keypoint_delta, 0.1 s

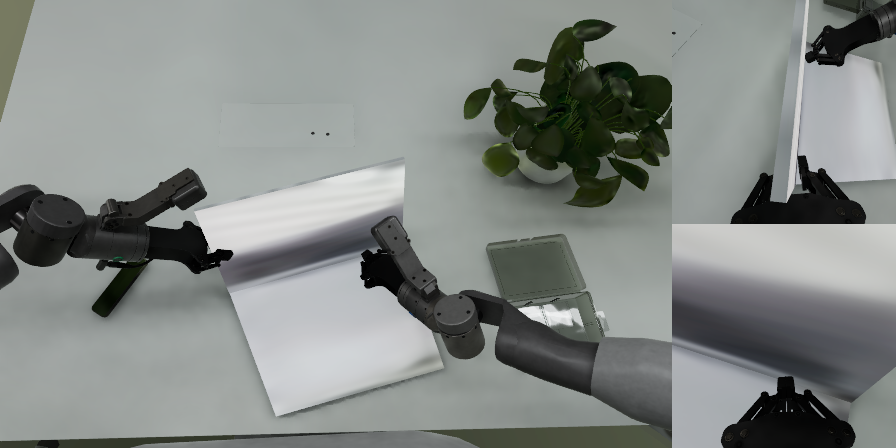R 76 819 252, -45 65 61, 80 0 60, 0. L -167 715 228, 69 71 14, 44 -25 -86, 15. Camera 858, 2 93 36, 100 -2 0

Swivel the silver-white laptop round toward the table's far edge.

R497495520498496501497496501 L505502484494501521505494494
